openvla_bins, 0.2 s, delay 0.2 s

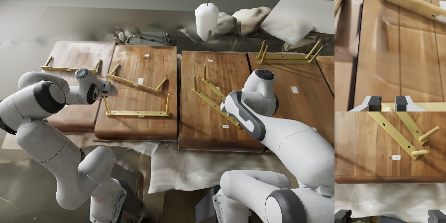R 348 14 949, -2 54 84, 100 6 -1, 78. L -396 -97 1235, 10 33 94, 99 -4 -10, 14. Camera 1112, 0 -54 -84

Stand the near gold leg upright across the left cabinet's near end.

128 128 128 128 128 128 254 128 132 126 131 129 129 0
